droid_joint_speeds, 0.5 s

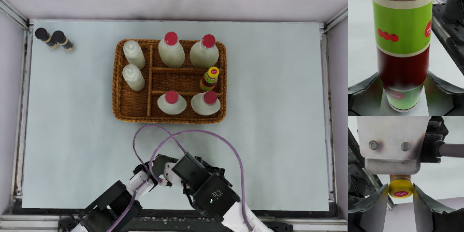R joints 48 98 97 -89 0 -33, 202 -115 190, 2 0 -100, 99 -16 2, 32. L joints -48 127 48 74 56 1, 198 -125 60, -25 -97 -3, -97 24 3, 53. Camera 302 1 1008, 11 0 -99, 1 -100 0

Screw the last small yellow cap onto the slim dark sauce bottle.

[-0.20, 0.01, 0.01, 0.00, 0.00, 1.32, 0.67, 0.00, 0.00, 0.00, 0.00, 0.00, 0.00, 0.58]
